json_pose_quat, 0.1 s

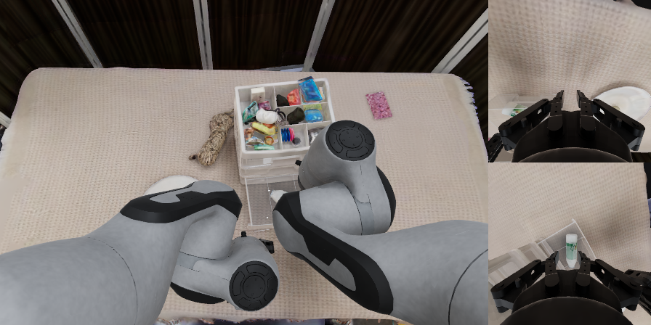R 454 -124 112, 4 0 -100, -94 33 -3, 43. L 332 18 60, 28 5 -96, -18 98 0, 28. Camera 239 24 860, 35 0 -94, 6 -100 2
{"right": {"position": [0.454, -0.124, 0.112], "rotation": [0.014, -0.579, 0.815, -0.011], "gripper": 0.043}, "left": {"position": [0.332, 0.018, 0.060], "rotation": [0.143, -0.088, 0.986, 0.014], "gripper": 0.028}}

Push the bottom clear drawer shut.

{"right": {"position": [0.451, -0.148, 0.121], "rotation": [0.013, -0.580, 0.814, -0.011], "gripper": 0.083}, "left": {"position": [0.338, -0.008, 0.056], "rotation": [0.155, -0.093, 0.984, 0.012]}}
